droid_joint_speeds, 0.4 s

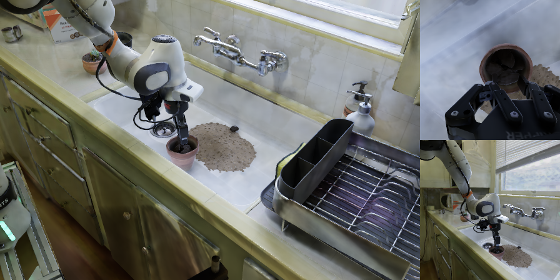R joints 10 22 -6 -129 -3 156 24, 562 24 130, 8 -5 -100, 29 96 -3, 38. Camera 91 -843 918, 43 64 -63, 83 -56 0

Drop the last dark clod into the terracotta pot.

[0.02, 0.00, -0.01, -0.01, -0.01, 0.02, 0.01, 0.38]
